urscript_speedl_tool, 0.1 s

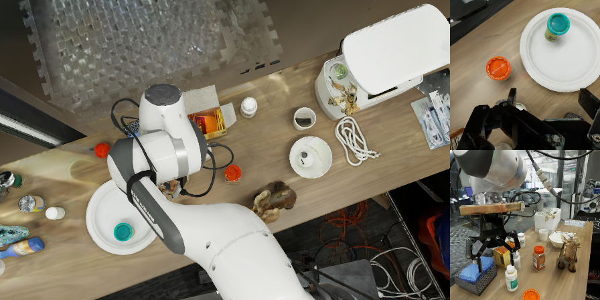R -176 999 71, -18 89 -43, -93 -2 36, 81. Camera 1138, 0 99 16, 100 0 0

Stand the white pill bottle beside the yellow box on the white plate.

speedl(in_tool([-0.201, -0.076, -0.139, -0.24, -0.06, 0.47]), a=5)
rq_move(0)
